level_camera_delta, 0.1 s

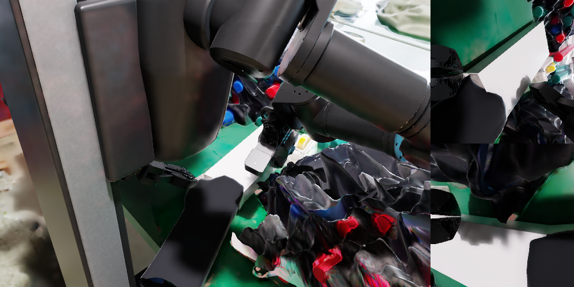R 155 668 875, 5 89 45, -85 -20 48, 0. L -54 696 836, 79 55 28, 35 -3 -93, 2. Camera 716, 0 57 82, 100 0 0

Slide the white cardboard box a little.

R490512514500493501500 L499500497499501501498
